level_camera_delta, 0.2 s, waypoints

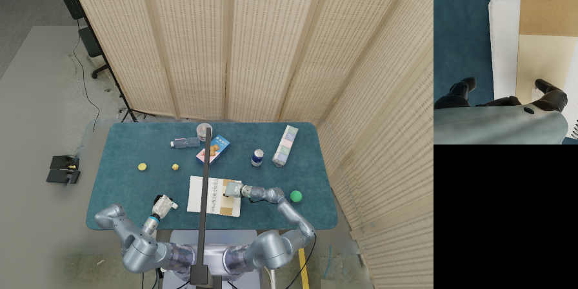R 105 1349 455, 28 96 -3, -95 28 10, 82, tips -8 85 127, -23 154 131, -26 79 87, -42 74 79, -59 69 77. L -296 1302 407, -35 82 46, 80 0 60, 42, tips 3 87 123, 21 125 146, 30 69 105, 44 68 91, 58 62 77. Camera 1384, 0 86 51, 100 0 0

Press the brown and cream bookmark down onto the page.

R501506500500500499505t500501500i500499500 L500500500500500500505t500500500i500500500m500500500
